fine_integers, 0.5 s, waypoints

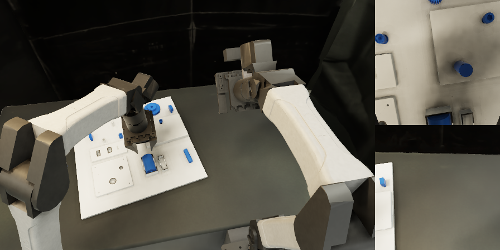R 331 -252 204, 71 0 -71, 0 -100 0, 74. L 325 19 76, 25 -3 -97, 2 -100 4, 41. Camera -123 -30 716, 63 -12 -77, -18 -98 0
33072,-25223,20361,29004,-66,12021,7385,32492,1900,7611,30829,348,3921,4056

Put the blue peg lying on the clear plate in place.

33067,-25221,20343,29018,-66,11996,7386,36797,459,9369,27367,-7206,9041,2996
